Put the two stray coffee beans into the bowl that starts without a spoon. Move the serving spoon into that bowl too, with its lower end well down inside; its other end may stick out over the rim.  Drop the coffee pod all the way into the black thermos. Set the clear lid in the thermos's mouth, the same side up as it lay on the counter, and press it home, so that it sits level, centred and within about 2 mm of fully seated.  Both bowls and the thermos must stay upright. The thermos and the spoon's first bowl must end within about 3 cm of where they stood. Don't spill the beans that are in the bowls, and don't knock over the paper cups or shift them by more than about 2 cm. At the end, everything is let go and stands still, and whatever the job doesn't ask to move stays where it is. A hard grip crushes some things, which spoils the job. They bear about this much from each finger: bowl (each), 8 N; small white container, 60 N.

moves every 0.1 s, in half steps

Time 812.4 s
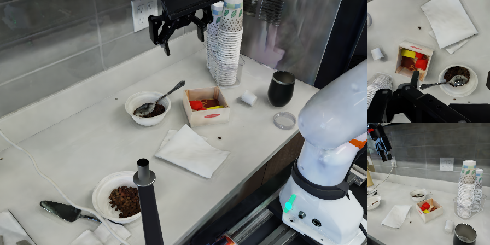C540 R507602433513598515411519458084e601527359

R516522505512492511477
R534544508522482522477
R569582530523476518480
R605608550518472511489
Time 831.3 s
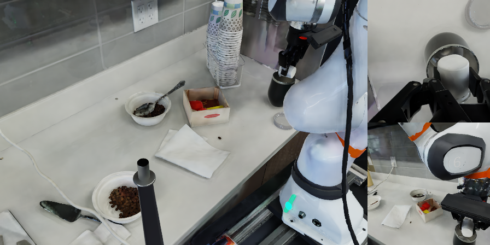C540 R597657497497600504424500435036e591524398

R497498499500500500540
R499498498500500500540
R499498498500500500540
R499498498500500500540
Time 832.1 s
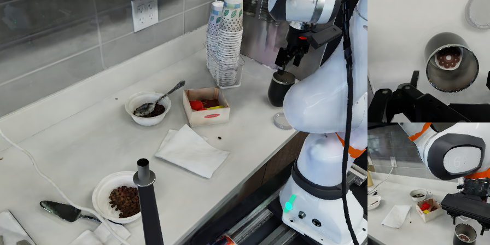C540 R597657497497600504424500434084e591524398

hold
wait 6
R499486492500508500500
R499474485497514499500
R500494460493544492500
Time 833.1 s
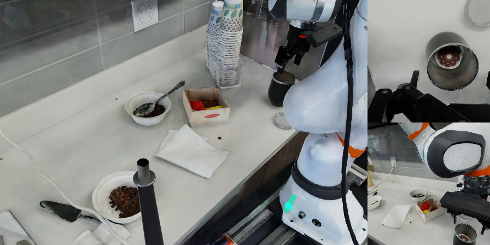C540 R597655496498600504421501439084e591524397

R498518435487572487500
R495534420486594483500
R492542412484606484500
R487562401486612483500
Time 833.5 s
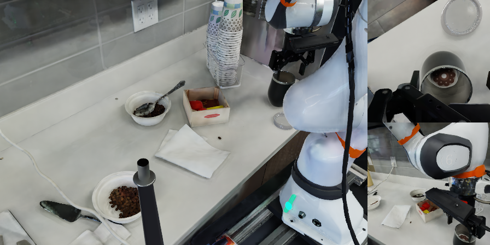C540 R596660487506600496402505481084e590523395

R482582392489614485500
R480598393489608485500
R483606403489600487500
R490592436492576488500
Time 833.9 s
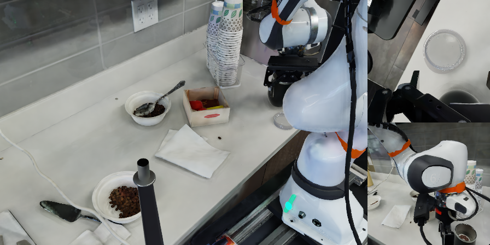C540 R593672472509599486407513533084e589524397

R497578465493558492500
R500552487496534495500
R501532497497520499500
R501518502498510501500
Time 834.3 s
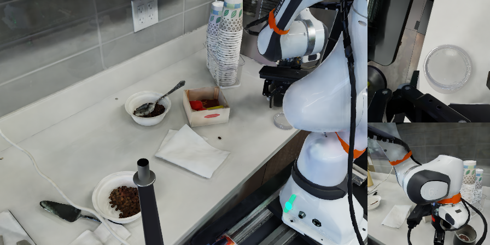C540 R593678468509598482415517550084e589525403

R502510506
R500508506
R500508506
R497510505
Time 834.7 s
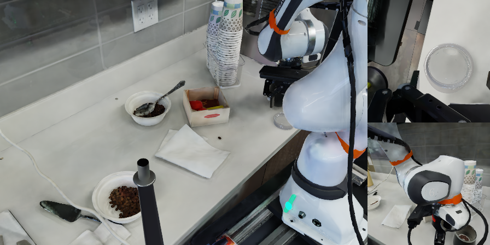C540 R593679468509598482416517551084e589525404

R497508503
R496506501
R498504501
hold
